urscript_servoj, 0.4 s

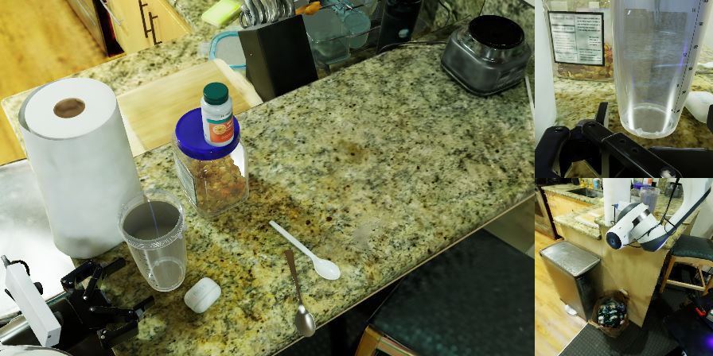R joints 16 35 29 -111 -94 80 -38, 603 176 42, 60 -79 -11, -80 -60 1, 88. Camera 173 2 839, 62 -5 -78, -5 -100 2
servoj([0.2829, 0.6087, 0.4998, -1.9353, -1.6340, 1.3992, -0.6701])
rq_move(0)

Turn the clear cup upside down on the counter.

servoj([0.2376, 0.5803, 0.4667, -1.9680, -1.6967, 1.4643, -0.6615])
